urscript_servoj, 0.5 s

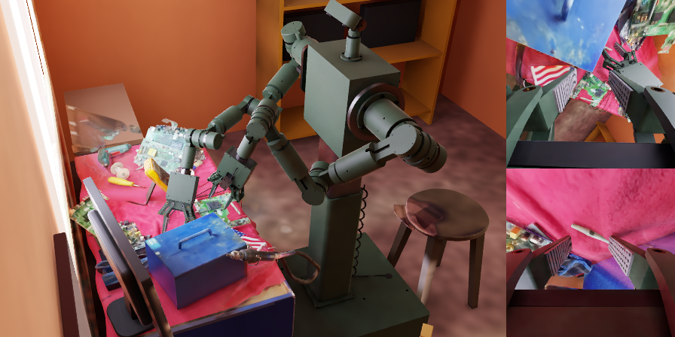R joints 156 -122 63 22 20 -57 -19, 632 27 28, 36 43 -82, -81 58 -6, 60. L joints -127 -122 114 -101 -1 125 -79, 491 116 210, 24 -35 -91, 61 -67 42, 51. Camera 879 1468 1289, -29 -77 -56, -94 35 0
servoj([2.7288, -2.1304, 1.1041, 0.3762, 0.3510, -0.9998, -0.3248]) # right
rq_move(75) # right
servoj([-2.2237, -2.1233, 1.9886, -1.7710, -0.0092, 2.1752, -1.3806]) # left
rq_move(101) # left

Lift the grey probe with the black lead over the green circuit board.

servoj([2.7558, -2.1425, 1.1093, 0.3094, 0.3683, -0.9805, -0.3554]) # right
rq_move(112) # right
rq_move(104) # left
